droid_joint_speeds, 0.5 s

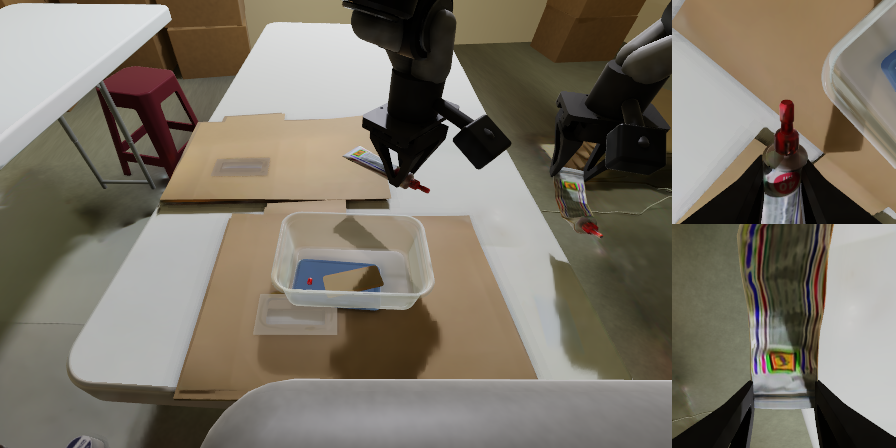R joints -97 62 -87 -83 -8 -61 -67, 427 -267 89, 0 1 -100, 28 96 1, 36. L joints -109 29 -89 -102 23 11 -70, 414 -32 90, -1 0 -100, -69 73 0, 21. Torso joints 400. Base. Camera 63 56 365, 69 -1 -73, 0 -100 1

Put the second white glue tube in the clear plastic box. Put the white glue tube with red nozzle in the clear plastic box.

[0.00, 0.00, 0.00, 0.00, 0.00, 0.00, 0.00, 0.70, -0.17, 0.17, -0.05, -0.43, 0.46, 0.84, 0.25, 0.89, 0.000, 0.000, 0.000, 0.000]
